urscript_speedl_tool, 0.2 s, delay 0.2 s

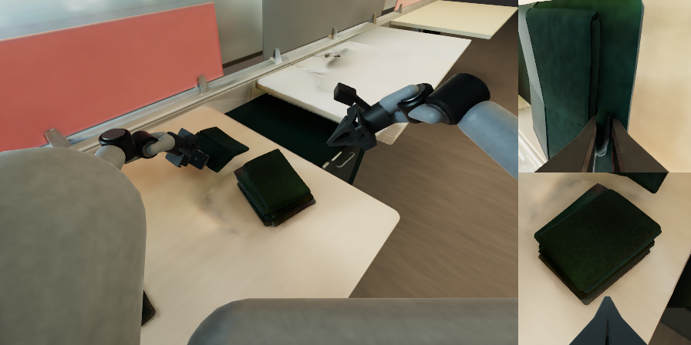R 171 350 459, -69 71 17, 23 -1 97, 0. L -197 476 565, 42 78 47, -50 63 -59, 11. Base. Camera 546, -2 70 71, 100 2 0

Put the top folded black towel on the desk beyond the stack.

speedl(in_tool([0.000, 0.000, 0.000, 0.00, 0.00, 0.00]), a=5) # right
rq_move(255) # right
speedl(in_tool([0.012, 0.086, 0.024, -0.03, 0.01, 0.00]), a=5) # left
rq_move(255) # left
set_base([0.000, 0.000, 0.00])
